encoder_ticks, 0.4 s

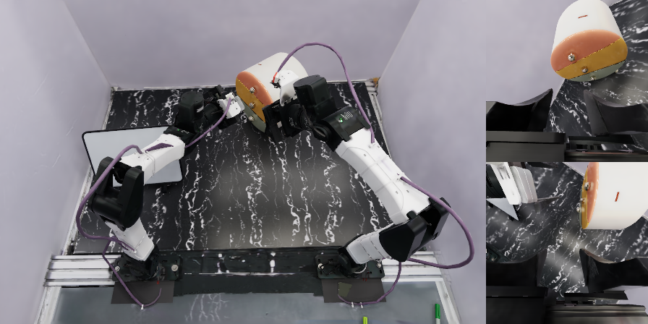R joints 31 82 89 -45 -5 -1, 328 -86 295, 64 47 -60, 59 -81 -1, 70. L joints -24 99 68 19 18 44, 472 61 223, 72 -66 -19, -60 -48 -63, 70. Camera -187 11 955, 51 0 -86, -1 -100 -1
2406,2977,3061,1542,1995,2033,70,1773,3178,2819,2267,2249,2548,70

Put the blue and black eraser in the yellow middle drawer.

2406,2977,3061,1542,1995,2033,70,1777,3175,2801,2220,2242,2554,70
